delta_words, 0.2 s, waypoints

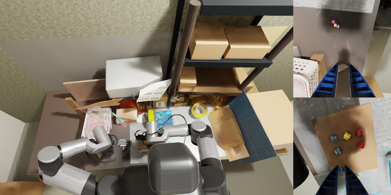R 31 1199 269, -1 100 0, 21 0 98, 11. L -250 1130 227, 0 100 0, 18 0 -98, 19. Camera 1300, -1 87 49, 100 1 0

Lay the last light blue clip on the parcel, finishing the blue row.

R left 9 down 16 near 1 tipaway 0 close 10 L right 0 close 1
